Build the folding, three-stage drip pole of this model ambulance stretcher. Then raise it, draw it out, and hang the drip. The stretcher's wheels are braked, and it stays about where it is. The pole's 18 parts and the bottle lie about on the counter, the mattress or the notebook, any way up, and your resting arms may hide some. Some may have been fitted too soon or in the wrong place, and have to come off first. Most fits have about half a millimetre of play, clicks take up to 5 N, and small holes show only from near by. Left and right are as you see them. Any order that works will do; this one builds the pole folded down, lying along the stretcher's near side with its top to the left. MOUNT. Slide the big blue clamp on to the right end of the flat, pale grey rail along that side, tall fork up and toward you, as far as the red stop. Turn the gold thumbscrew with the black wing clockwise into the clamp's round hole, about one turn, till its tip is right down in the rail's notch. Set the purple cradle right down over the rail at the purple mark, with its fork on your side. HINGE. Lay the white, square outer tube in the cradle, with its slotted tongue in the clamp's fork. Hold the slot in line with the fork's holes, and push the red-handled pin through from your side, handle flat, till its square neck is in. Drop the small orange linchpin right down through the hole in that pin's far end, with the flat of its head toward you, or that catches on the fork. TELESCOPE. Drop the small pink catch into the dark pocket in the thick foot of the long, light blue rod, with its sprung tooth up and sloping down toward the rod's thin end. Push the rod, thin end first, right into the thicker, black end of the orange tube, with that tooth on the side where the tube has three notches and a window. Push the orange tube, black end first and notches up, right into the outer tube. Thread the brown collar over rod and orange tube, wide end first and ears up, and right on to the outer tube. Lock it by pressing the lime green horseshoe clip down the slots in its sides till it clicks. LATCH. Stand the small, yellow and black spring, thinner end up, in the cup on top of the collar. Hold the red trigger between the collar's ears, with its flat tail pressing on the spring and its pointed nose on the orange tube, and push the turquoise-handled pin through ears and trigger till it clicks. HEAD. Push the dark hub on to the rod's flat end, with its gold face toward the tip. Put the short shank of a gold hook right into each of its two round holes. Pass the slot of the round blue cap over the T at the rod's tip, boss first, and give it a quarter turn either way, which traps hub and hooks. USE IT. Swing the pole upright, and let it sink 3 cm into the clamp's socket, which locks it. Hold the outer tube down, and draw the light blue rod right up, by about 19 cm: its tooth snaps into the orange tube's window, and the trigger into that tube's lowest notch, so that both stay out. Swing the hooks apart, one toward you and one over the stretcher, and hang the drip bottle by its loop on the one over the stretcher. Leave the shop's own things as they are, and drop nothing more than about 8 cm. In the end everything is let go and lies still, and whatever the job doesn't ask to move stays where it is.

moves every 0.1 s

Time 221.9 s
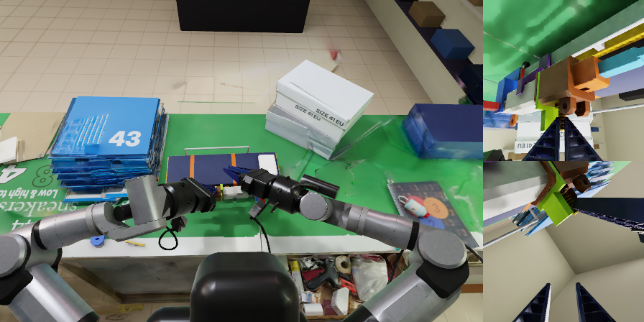C554 R495676371418526550444447436027e607644296 L487691361543572554422500563007e395650296

L500505499
L500504500
L500503500
L500503499
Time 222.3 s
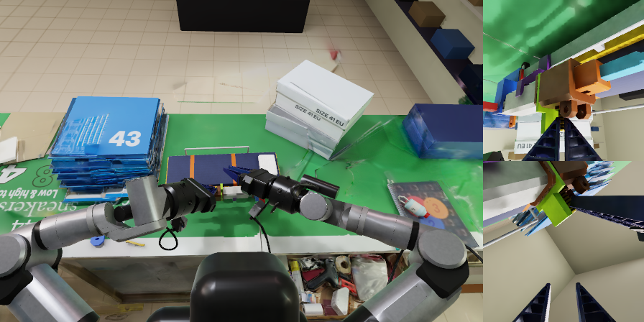C554 R495676371418526550444447436027e607644296 L488692362543572554422499563007e395650296

L500503499
L500503499
L500503499
L500503499
L500502499
L500502499
L500503499
L500503499
L500502499
L500502499
L500503499
L500499499
L500495499
L500496499
L500496501
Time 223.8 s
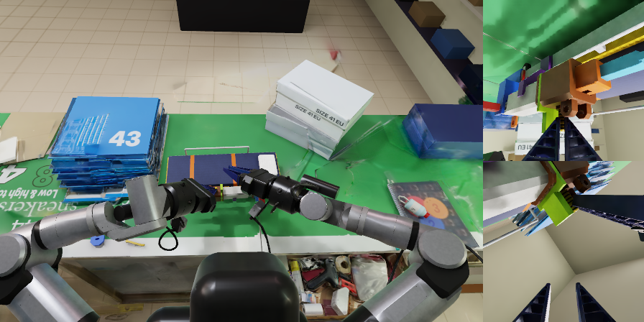C554 R495676371418526550444447436027e607644296 L488692361543573553422500563007e396650296

L500497501
L500498501
L500498501
L500498501
L500498501
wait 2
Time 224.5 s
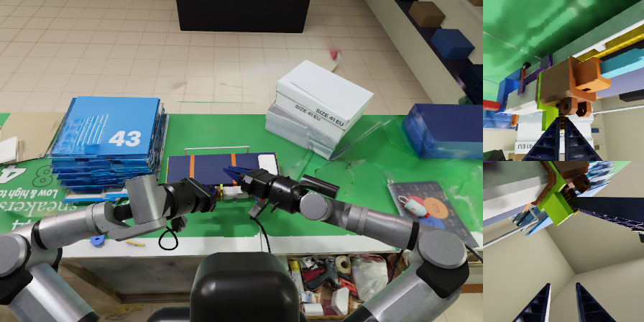C554 R495676371418526550444447436027e607644296 L488691361543573553422500563007e396649296

hold
hold
L499499499499500501495
L498499498499500503495
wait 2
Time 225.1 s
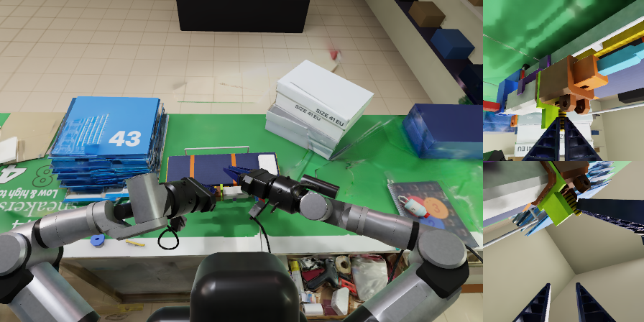C554 R495676371418526550444447436027e607644296 L487691361541574553422498563007e396649296

L500503500
L500506500
L500506499
L500503499
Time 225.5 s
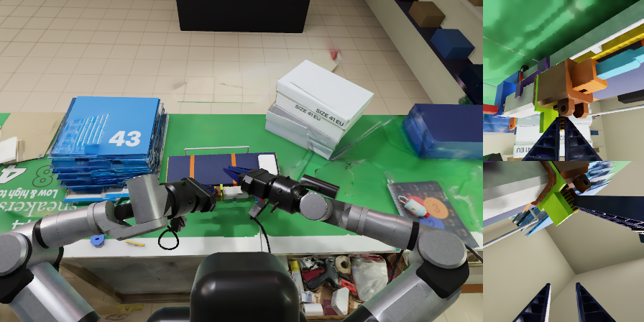C554 R495676371418526550444447436027e607644296 L487692361541574553422498563007e396649296

L501502498
L501502499
hold
L501501500
hold
L501501501
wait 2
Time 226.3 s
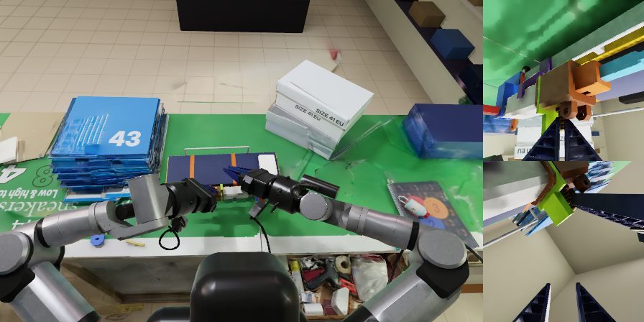C554 R495676371418526550444447436027e607644296 L488692361541574553422499563007e397649297

hold
L500501500
L500502500
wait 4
L500501499500500500514
